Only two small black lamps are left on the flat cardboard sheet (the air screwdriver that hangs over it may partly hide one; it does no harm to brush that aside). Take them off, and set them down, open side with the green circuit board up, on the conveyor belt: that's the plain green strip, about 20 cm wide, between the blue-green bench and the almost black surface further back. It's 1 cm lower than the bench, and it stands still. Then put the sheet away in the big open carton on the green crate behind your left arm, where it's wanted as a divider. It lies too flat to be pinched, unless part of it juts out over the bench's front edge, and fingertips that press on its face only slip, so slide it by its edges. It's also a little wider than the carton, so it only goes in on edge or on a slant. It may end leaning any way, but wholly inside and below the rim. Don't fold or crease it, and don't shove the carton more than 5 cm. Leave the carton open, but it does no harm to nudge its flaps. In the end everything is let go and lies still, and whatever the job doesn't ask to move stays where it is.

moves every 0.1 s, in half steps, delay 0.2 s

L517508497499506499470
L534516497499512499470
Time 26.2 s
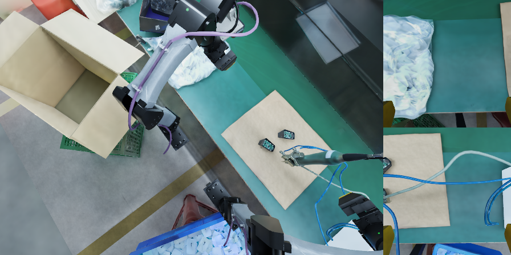C578 R620633217538588528560500420093 L524635344534591526559501419093

L576536488494526497485
L613552482493540496500
L640568464491550492500
L651572449490556487500
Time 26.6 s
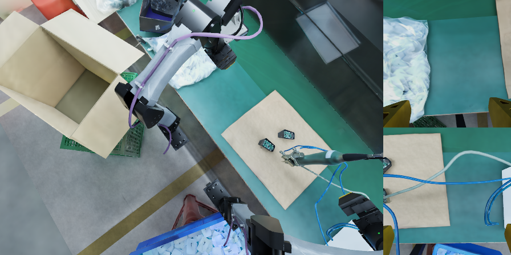C578 R620633217538588528560500420093 L529639342534592521554500416064

L651572430490558485500
L649568420490558482500
L638572406489558483500
L629574394489558483500
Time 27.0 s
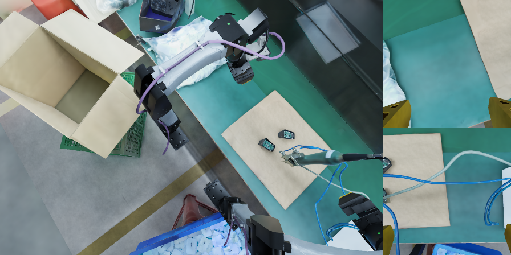C578 R620633217538588528560500420093 L549653333536593506529494404064

L614576382487558485500
L604576372486558486500
L588576365486556486500
L577576359483554486500
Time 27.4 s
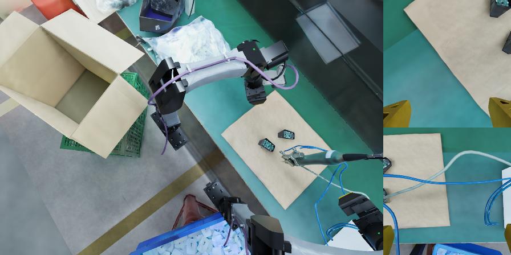C578 R620633217538588528560500420093 L564665319538592491504489401064

L558572364483550489500
L547564372483546489500
L533552392486540489500
L523542405486534489500
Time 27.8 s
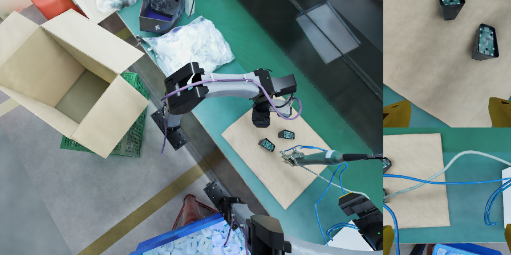C578 R620633217538588528560500420093 L575681296534591475475483405064

L516528429489526492500
L514520446489520494500
L511510463490514496500
L505506475490512496500
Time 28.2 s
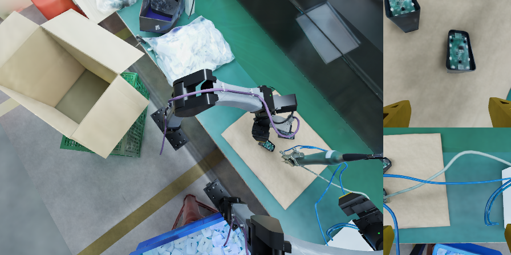C578 R620633217538588528560500420093 L578688284531589467461480410064

L504504479491510497500
L503504480491510497500
L500504480493508499500
L498504482492508500500
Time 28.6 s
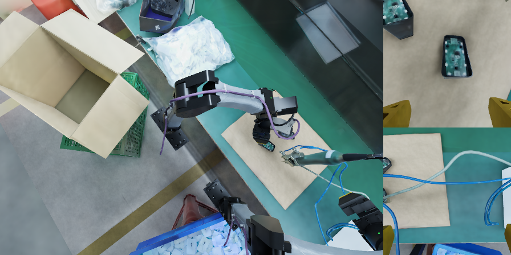C578 R620633217538588528560500420093 L579688282532588466459480411064

L498504484494506500500
L497504489496504501500
L499502493
hold
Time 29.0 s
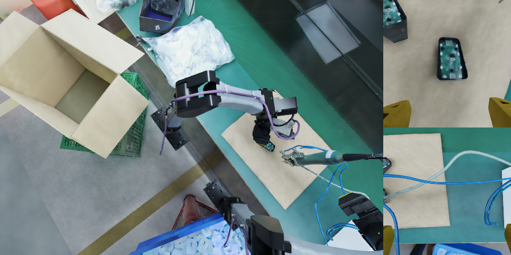C578 R620633217538588528560500420093 L579689281532587463457478413064

hold
hold
hold
L507514496
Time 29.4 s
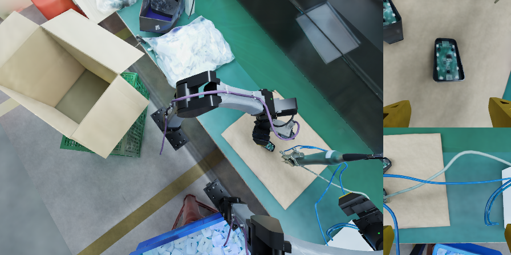C578 R620633217538588528560500420093 L579689280531587461456477413064

L514530489500502500500
L522552477
L528566471
L531564471
L534556474
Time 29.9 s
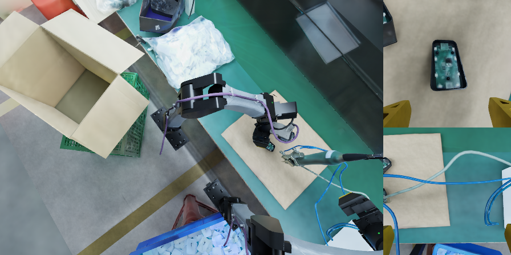C578 R620633217538588528560500420093 L580693278530587461454477414064

L532536484501494496500
L528526491501492496500
L521512501501492496500
L517502506503492497500
